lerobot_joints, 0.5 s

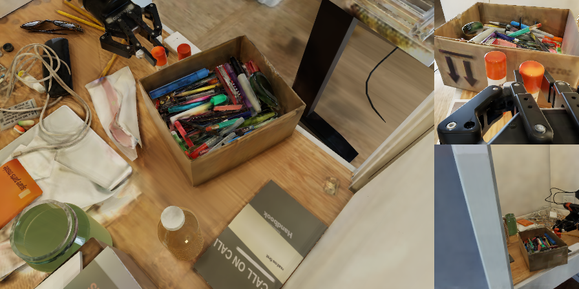R joints -34 67 16 -63 43 85 48, 648 -35 93, -11 95 -30, 99 11 0, 26. Camera 835 373 572, -28 -34 -89, -77 64 0
{"j1.pos": -33.9, "j2.pos": 67.1, "j3.pos": 15.9, "j4.pos": -62.8, "j5.pos": 42.8, "j6.pos": 84.6, "j7.pos": 48.1, "grip.pos": 29}

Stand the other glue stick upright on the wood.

{"j1.pos": -33.6, "j2.pos": 67.7, "j3.pos": 15.4, "j4.pos": -62.2, "j5.pos": 43.1, "j6.pos": 84.1, "j7.pos": 48.4, "grip.pos": 0}
